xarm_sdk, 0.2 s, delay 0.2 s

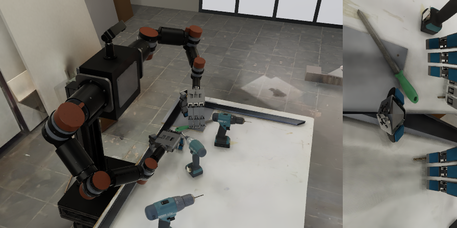R 319 -81 23, -7 3 -100, -59 -81 2, 74, tips -100 -54 143, -120 -142 145, -95 -161 142, -67 -176 139. L 384 186 80, 4 8 -100, 73 -68 -2, 75, tips -103 54 141, -119 147 144, -90 161 142, -58 169 138. Camera 871 -1475 1294, -28 78 -56, 94 34 0
right.set_servo_cartesian([319.2, -81.4, 23.1, 179.1, 4.6, -36.2])
right.set_gripper_position(441)
right.move_thumb(-100.0, -53.7, 142.8)
right.move_index(-120.3, -141.8, 144.6)
right.move_middle(-94.7, -161.0, 141.9)
right.move_ring(-66.7, -176.4, 138.9)
left.set_servo_cartesian([384.2, 185.8, 80.2, -178.7, -5.0, 46.8])
left.set_gripper_position(440)
left.move_thumb(-102.6, 54.3, 141.3)
left.move_index(-119.1, 146.8, 143.8)
left.move_middle(-90.4, 161.5, 142.2)
left.move_ring(-58.1, 168.9, 137.5)

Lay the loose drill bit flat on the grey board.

right.set_servo_cartesian([318.2, -73.9, 22.3, 179.0, 4.5, -36.2])
right.set_gripper_position(461)
right.move_thumb(-99.9, -54.3, 142.5)
right.move_index(-120.5, -142.1, 144.6)
right.move_middle(-94.1, -160.1, 141.8)
right.move_ring(-66.4, -176.0, 138.9)
left.set_servo_cartesian([384.3, 185.9, 79.9, -178.7, -5.1, 46.8])
left.set_gripper_position(450)
left.move_thumb(-102.5, 55.0, 141.0)
left.move_index(-118.9, 146.4, 143.8)
left.move_middle(-90.2, 161.1, 142.2)
left.move_ring(-57.6, 168.1, 137.4)
